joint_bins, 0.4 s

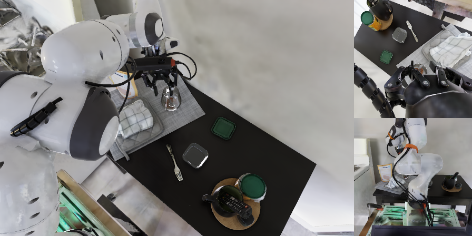R joints 13 34 10 -89 -21 99 0, 576 151 165, -25 -38 -89, -52 83 -21, 54. Camera 232 -205 912, 35 29 -89, 64 -77 -1

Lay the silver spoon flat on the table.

128 128 127 128 128 129 128 165
